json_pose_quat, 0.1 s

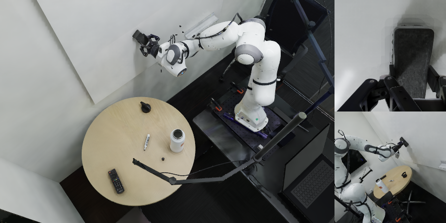R 681 293 469, 100 4 -1, -4 86 -51, 48. Camera -226 870 1582, 35 -30 -89, -65 -76 0
{"arm": {"position": [0.681, 0.293, 0.469], "rotation": [0.681, -0.201, 0.683, -0.171], "gripper": 0.048}}

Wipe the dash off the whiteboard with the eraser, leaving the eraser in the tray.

{"arm": {"position": [0.683, 0.312, 0.475], "rotation": [0.681, -0.185, 0.686, -0.179], "gripper": 0.008}}
